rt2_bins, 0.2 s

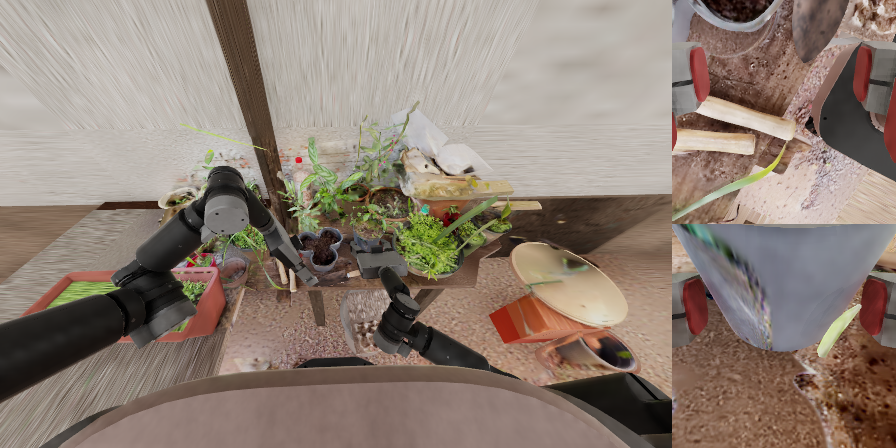R 577 -155 40, 83 2 -56, 2 -100 0, 102. L 432 99 97, 11 -24 -97, -89 -45 1, 106. Base. Camera 79 0 703, 68 -2 -73, -3 -100 0

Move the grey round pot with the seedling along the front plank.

0 115 126 127 129 130 129 57 128 128 128 128 128 128 1 128 128 128
